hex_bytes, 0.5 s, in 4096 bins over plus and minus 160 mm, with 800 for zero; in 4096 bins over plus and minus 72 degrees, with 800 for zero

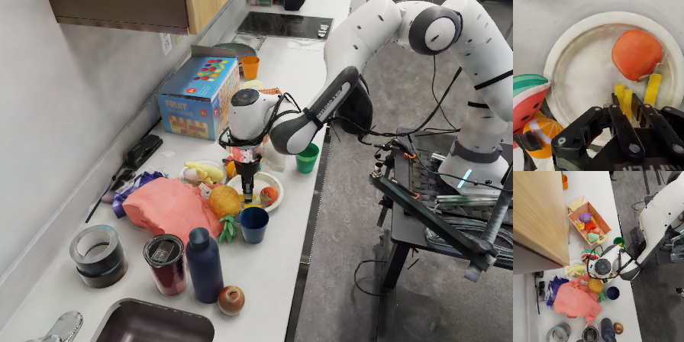R -32 834 780, 0 100 0, 4 0 -100, 23. Camera 850, -1 68 73, 100 1 0

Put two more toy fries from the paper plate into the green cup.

7FD8047BE800800800FEA
